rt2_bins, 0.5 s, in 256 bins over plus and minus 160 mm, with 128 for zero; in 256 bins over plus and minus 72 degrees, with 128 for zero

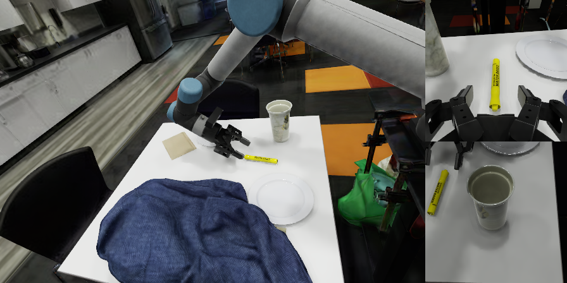R 526 -90 49, -83 14 -53, 17 99 0, 64. Camera 353 536 589, 33 -74 -59, -94 -24 -23

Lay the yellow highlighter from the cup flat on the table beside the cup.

0 144 125 174 128 128 128 0
